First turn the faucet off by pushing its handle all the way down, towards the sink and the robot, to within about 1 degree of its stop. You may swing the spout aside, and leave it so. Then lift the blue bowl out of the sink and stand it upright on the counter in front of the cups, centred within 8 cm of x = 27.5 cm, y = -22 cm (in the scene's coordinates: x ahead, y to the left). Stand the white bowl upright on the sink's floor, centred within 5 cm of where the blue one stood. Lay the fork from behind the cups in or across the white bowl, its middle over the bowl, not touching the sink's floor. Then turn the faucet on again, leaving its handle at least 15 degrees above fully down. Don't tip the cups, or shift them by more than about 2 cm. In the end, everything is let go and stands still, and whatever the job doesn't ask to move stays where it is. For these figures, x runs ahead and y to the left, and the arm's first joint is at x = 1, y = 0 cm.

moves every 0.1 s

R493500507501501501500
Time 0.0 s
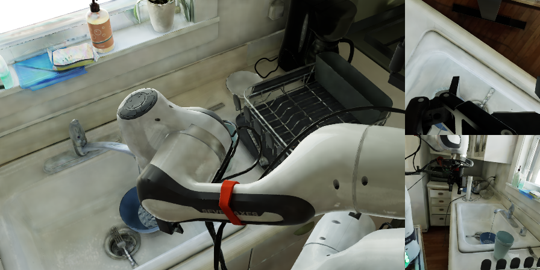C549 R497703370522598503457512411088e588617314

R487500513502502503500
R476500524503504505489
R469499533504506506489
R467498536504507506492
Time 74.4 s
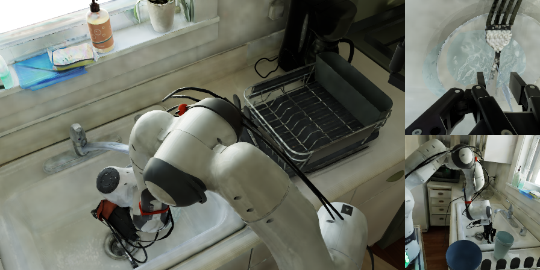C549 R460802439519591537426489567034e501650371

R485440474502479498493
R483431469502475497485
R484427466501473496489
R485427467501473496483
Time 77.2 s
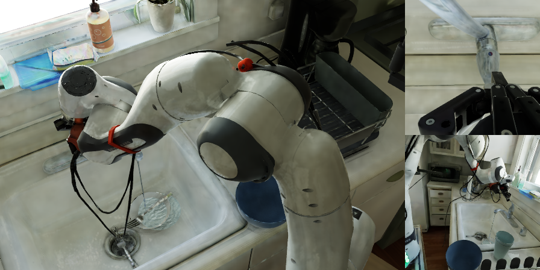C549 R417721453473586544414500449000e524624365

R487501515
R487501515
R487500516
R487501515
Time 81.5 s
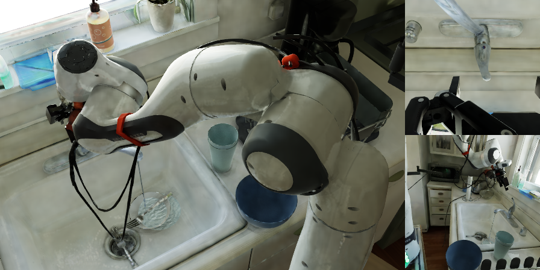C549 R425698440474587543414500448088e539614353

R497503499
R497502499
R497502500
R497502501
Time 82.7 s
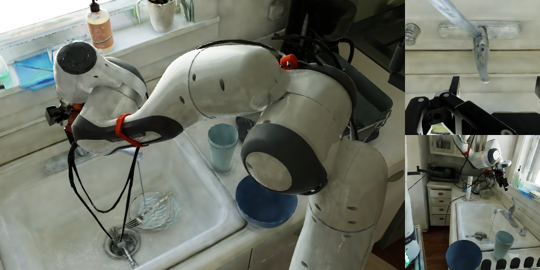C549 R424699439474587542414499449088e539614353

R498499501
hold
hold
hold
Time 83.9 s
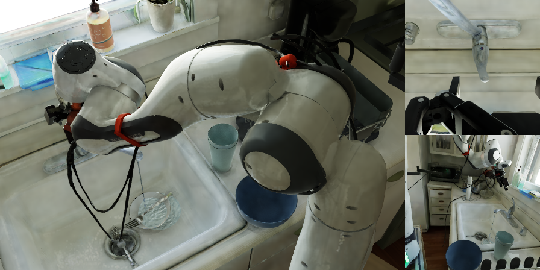C549 R424698440474587542414499449088e539614353

hold
hold
hold
hold
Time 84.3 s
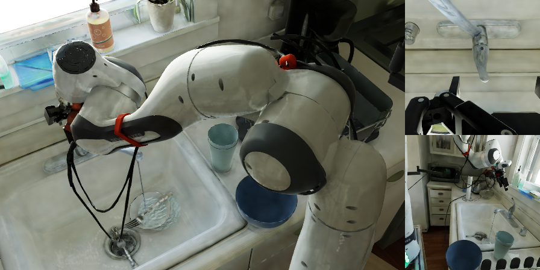C549 R424698440474587542414499449088e539614353

done
